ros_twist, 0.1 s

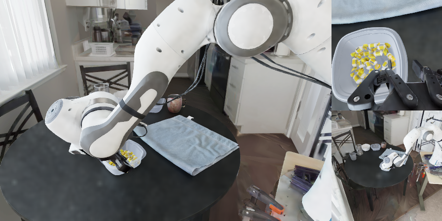R 608 140 53, -11 -59 -80, -93 34 -13, 49. Camera 152 589 550, 50 -76 -41, -83 -55 2

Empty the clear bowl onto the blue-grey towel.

twist: {linear: {x: 0.001, y: 0.005, z: 0.007}, angular: {x: 0.03, y: 0.01, z: -0.03}}
gripper: {position: 0.050}
